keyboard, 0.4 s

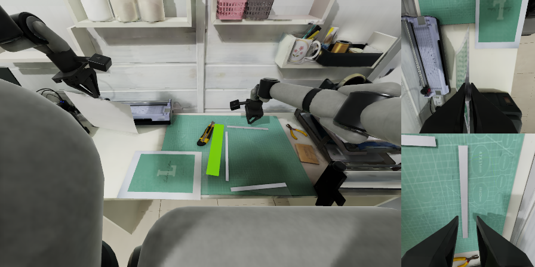R 243 492 571, 1 100 10, 9 -10 99, 29. L -337 262 430, 17 98 9, -3 9 -100, 9. Base. Camera 547, 0 72 70, 100 0 0

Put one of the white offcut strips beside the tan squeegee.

L> a7 f40 s81 k1 q1 j1 x9
